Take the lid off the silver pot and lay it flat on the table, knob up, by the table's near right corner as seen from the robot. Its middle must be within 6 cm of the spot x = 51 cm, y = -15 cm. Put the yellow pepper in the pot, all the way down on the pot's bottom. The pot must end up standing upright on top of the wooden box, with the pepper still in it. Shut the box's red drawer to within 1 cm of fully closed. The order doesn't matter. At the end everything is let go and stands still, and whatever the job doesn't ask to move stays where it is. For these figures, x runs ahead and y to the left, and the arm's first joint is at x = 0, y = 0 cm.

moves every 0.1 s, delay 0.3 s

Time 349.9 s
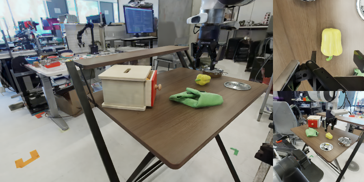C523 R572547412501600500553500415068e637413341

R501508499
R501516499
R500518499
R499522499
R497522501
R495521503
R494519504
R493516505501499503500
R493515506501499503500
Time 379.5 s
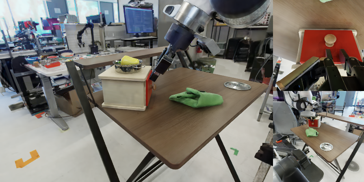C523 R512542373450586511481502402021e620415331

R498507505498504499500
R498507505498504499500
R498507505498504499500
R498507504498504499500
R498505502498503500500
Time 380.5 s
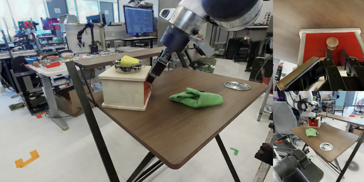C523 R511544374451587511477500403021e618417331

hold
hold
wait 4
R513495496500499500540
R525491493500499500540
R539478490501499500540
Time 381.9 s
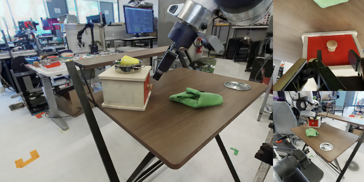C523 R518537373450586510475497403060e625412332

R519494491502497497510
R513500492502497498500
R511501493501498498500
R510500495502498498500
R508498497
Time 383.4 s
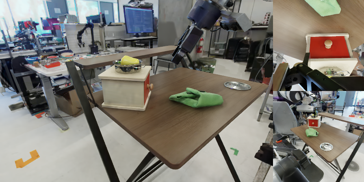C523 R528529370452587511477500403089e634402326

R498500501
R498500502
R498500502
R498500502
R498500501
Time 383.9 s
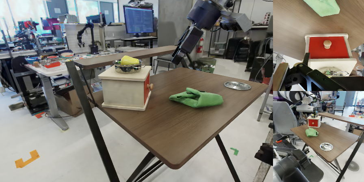C523 R528529370452587511478500403089e634402326

R498500501
R498500501
hold
hold
hold
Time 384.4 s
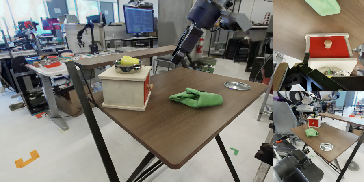C523 R528528370452587512477500403089e634402326

hold
hold
hold
hold
hold
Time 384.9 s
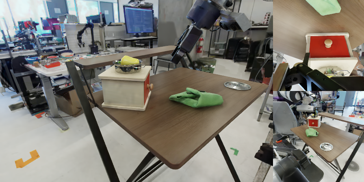C523 R527528371452587512477501403089e634402326

done
